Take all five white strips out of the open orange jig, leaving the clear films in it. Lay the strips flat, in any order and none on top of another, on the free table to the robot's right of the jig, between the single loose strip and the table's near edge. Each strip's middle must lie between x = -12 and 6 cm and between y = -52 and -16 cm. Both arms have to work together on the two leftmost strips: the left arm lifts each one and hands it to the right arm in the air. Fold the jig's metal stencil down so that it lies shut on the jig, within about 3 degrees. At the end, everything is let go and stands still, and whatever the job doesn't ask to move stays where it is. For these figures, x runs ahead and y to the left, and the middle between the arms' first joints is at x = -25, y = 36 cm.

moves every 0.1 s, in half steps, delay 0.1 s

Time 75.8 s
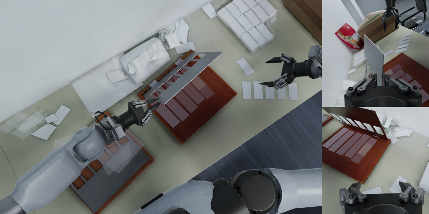C574 R594766360437574522533500594089e640688258 L502759330574536557533554423014e386706225

L539540465518514529505
L536544465518516529505
L532544468520516530505
L529546470518516529500
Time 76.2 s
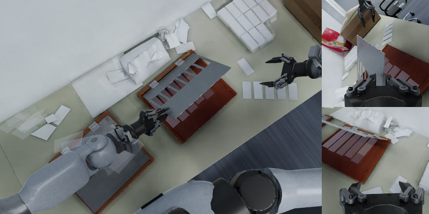C574 R594766360437574522533500594089e640688258 L509769323571544555511570429019e387706229

L526548471518518529500
L524550475518520529500e515504527
L522552478518520529500e516506528
L518554480517520526500
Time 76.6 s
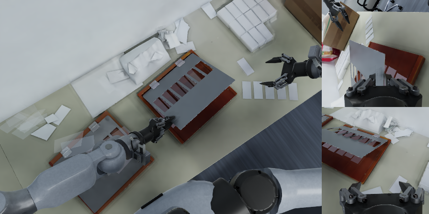C574 R594766360437574522533500594089e640688258 L513779318567552552485579440020e390706235

L516554484517520526505
L510548490516518525505
L506528494510512515500
L502524497509512512500
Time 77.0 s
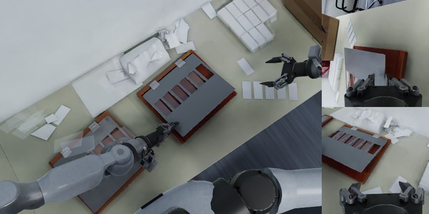C574 R593766360437574522533500594089e640688258 L515789316565558550466580451025e394706241

L503526499511512513500
L503526499509512512500
L502514501507506508500
L495502497
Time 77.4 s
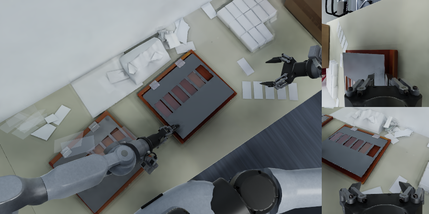C574 R593766360437574522533500594089e640688258 L516794315563560548456580459025e395705244

L491496495
L491494495
L494494494e492502486
L492494493e490502485
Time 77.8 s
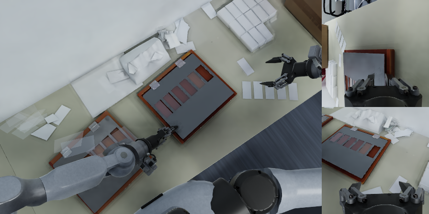C574 R593766360437574522533500594089e640688258 L514794314563560549455580459025e394704243

L493492492
L493494492
L496496495
hold
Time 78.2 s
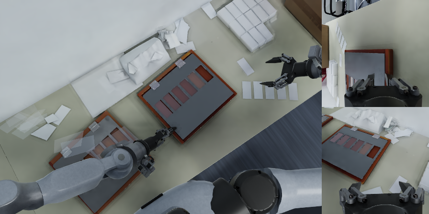C574 R593766360437574522533500594089e640688258 L512793313563560549456580459025e393704241

hold
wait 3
L489480498500502500505
L479462497500502500505
L468442500500498500538
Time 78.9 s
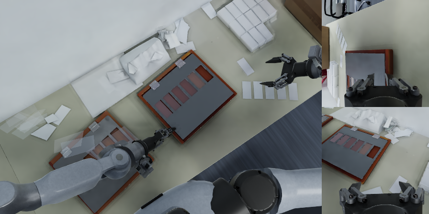C574 R593766360437574522533500594089e640688258 L510789312564560548455580460029e391701238

L465432496500498500536
L464426498501500498540
L464428498501500498532
L478456501502500501521e484484468
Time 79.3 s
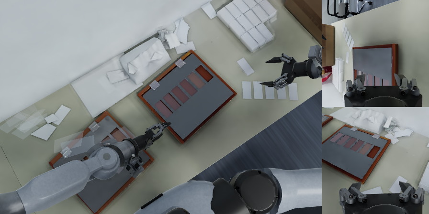C574 R593766360437574522533500594089e640688258 L502776311564560548456580459081e386693231

L495484501502500501509e494504487
L504498498
hold
hold
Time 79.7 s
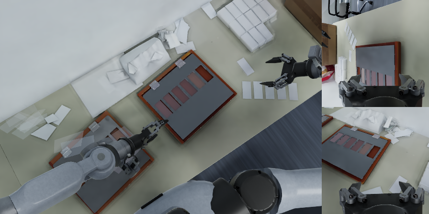C574 R593766360437574522533500594089e640688258 L502774311563560549455580460089e385692228

hold
hold
hold
hold
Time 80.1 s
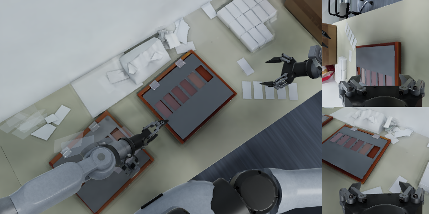C574 R593766360437574522533500594089e640688258 L502774311563560549456580459089e385692228

hold
hold
hold
hold
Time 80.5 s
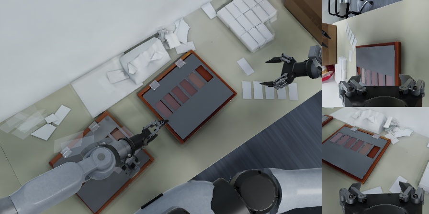C574 R593766360437574522533500594089e640688258 L502774311563560549456580459089e385692228

hold
hold
hold
hold
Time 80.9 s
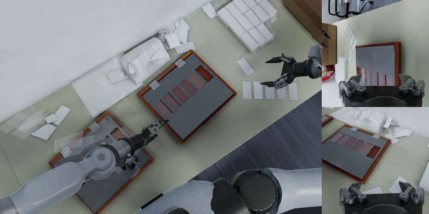C574 R593766360437574522533500594089e640688258 L502774311563560549456580459089e385692228

done
